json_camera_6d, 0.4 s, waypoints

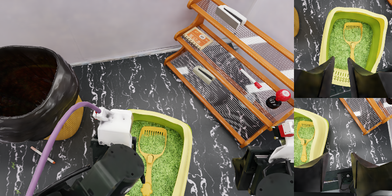R 232 142 427, 0 -40 91, 100 0 0, 50. L -58 133 454, 14 -32 94, 99 10 -11, 30. Camera 743, -1 -45 -89
{"right": {"position": [0.232, 0.142, 0.427], "rotation": [-0.005, -0.915, -0.404, 1.000, -0.003, -0.004], "gripper": 0.050}, "left": {"position": [-0.058, 0.133, 0.454], "rotation": [0.062, -0.942, -0.331, 0.989, 0.103, -0.108], "gripper": 0.030}}

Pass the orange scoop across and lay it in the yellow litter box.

{"right": {"position": [0.231, 0.142, 0.426], "rotation": [0.002, -0.915, -0.404, 1.000, 0.003, -0.002], "gripper": 0.050}, "left": {"position": [-0.060, 0.135, 0.462], "rotation": [0.071, -0.948, -0.310, 0.993, 0.096, -0.067], "gripper": 0.030}}
